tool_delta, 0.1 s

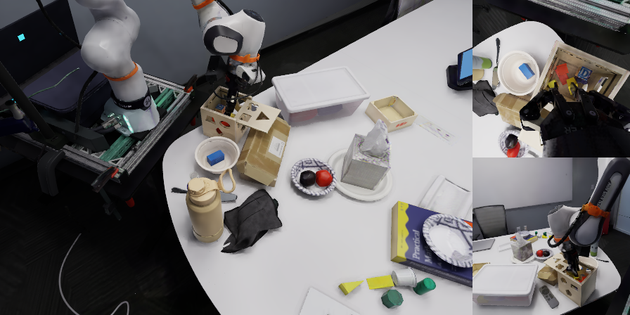R -29 724 780, -24 96 -12, 5 13 99, 37. Camera 834, 0 79 62, 100 0 0

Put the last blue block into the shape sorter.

R513488454500498489507
